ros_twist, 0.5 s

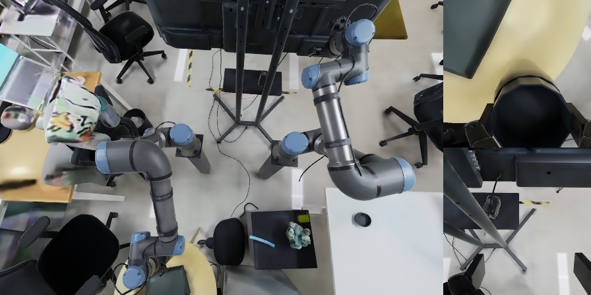R 370 -357 1271, 49 2 -87, 3 -100 -1, 87. L -642 346 911, 0 0 -100, 68 73 0, 72. Camera -348 -3 2055, 28 8 -96, 10 -99 -5

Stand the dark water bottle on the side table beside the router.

right_twist: {linear: {x: 0.000, y: 0.000, z: 0.000}, angular: {x: 0.00, y: 0.00, z: 0.00}}
right_gripper: {position: 0.087}
left_twist: {linear: {x: -0.003, y: -0.001, z: -0.018}, angular: {x: 0.03, y: 0.05, z: 0.00}}
left_gripper: {position: 0.055}
